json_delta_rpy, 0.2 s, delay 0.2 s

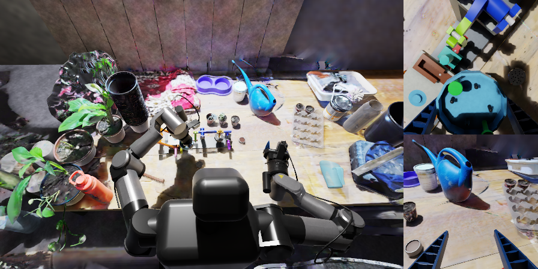R 424 -379 170, 93 -21 -31, -21 -98 3, 59. L 467 91 121, 14 -19 -97, -75 -66 2, 78. Camera -89 27 1154, 51 -2 -86, -3 -100 1

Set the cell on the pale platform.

{"left": {"position": {"x": 22.7, "y": 27.2, "z": -19.0}, "rotation": {"roll": -0.9, "pitch": -0.9, "yaw": 7.9}, "grip": 0.37}}
